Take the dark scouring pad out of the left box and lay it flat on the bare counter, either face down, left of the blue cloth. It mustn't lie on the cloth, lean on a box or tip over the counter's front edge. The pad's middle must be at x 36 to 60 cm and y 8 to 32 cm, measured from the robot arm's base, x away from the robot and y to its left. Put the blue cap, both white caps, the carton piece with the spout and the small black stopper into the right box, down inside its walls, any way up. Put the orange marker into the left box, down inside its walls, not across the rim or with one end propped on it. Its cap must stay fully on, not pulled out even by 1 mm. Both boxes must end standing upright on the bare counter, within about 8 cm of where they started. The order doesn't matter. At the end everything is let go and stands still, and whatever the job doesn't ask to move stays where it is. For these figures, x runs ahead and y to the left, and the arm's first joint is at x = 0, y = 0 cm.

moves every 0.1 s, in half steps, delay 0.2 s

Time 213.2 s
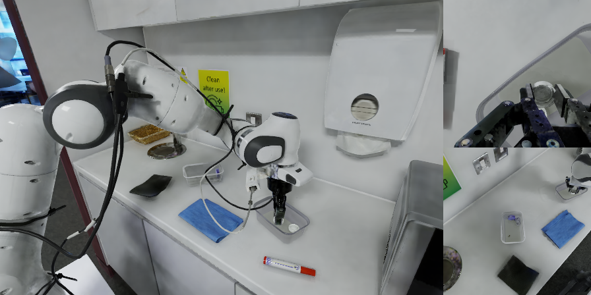C525 R542637401500600497513503599030e438530360

R520528511506494501490
R520528511508494501490
R518526513508494501490
R518524513508496501490
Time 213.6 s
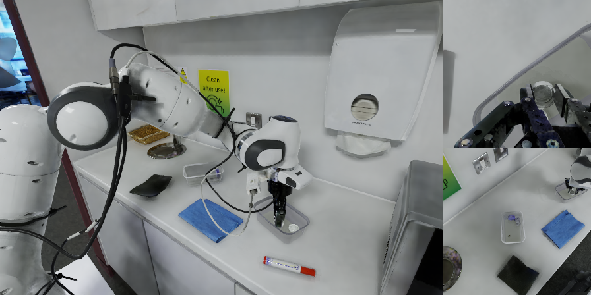C525 R542640401500600497513503599030e439531361

R518520511508496501490
R517516511508496501490
R517514511506496499514
R517512511506496499509
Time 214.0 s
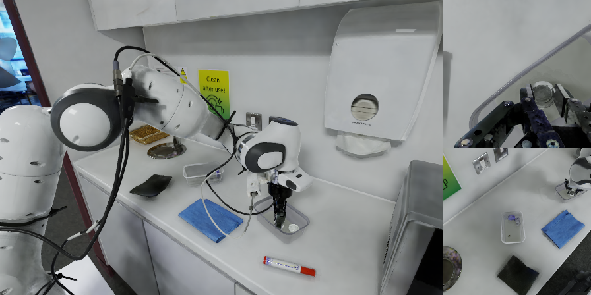C525 R543641401500600497513503599030e440531361

R517512511506496501509
R515512510506496501500
R515512508506496501500
R515508506
